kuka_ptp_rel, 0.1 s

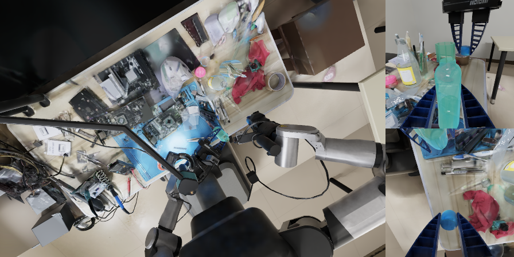R joints -61 -96 91 -134 -63 53 -109, 205 -329 140, 2 0 -100, 99 -15 2, 27. L joints -7 8 -58 -66 -15 -30 76, 208 -204 100, 34 -94 -3, -94 -34 0, 36. Camera 582 -104 1003, -30 0 -95, -49 -86 15

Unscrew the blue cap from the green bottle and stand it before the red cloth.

R: PTP_REL {A1 1.41, A2 0.27, A3 0.71, A4 2.54, A5 0.30, A6 -2.54, A7 0.35}
R: GRIP(0.0)
L: GRIP(0.0)
